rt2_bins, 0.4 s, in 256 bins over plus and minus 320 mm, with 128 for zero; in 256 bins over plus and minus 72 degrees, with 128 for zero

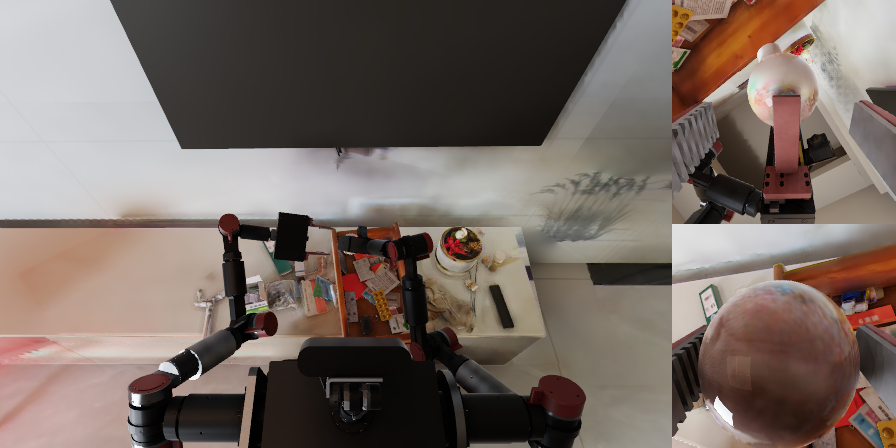R 515 -15 230, 55 33 -77, 8 -94 -34, 66. L 514 61 246, 4 -96 -28, 83 -13 54, 70. Camera -102 19 1236, 57 1 -82, 0 -100 -1

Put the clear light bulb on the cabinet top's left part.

0 128 128 128 128 128 128 57 128 123 127 129 128 128 0
